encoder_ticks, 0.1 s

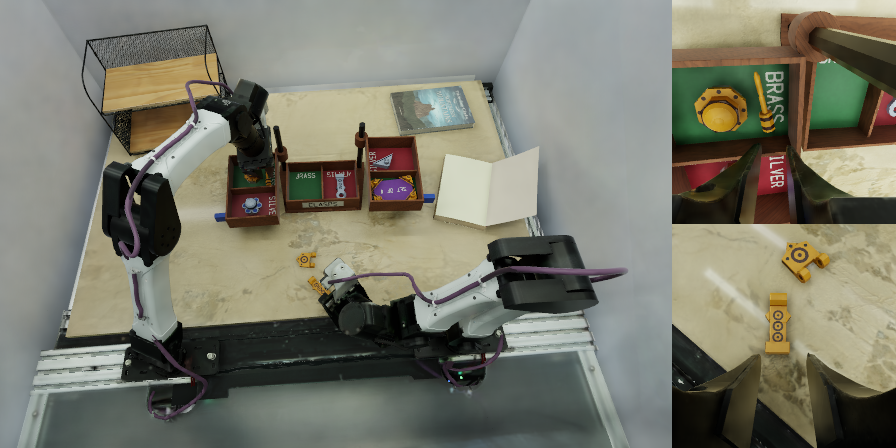R joints 89 75 13 25 43 25, 110 -42 42, 69 56 -46, 64 -77 3, 39. L joints -25 119 103 -53 -2 -26, 407 98 109, 31 -13 -94, 0 -99 14, 21. Camera -166 -35 902, 47 -3 -88, -8 -100 -1
3061,2906,2196,2331,2541,2338,39,1759,3406,3224,1440,2030,1747,21

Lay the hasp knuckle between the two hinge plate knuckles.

3034,2977,2204,2420,2526,2322,40,1763,3410,3192,1481,2026,1743,20
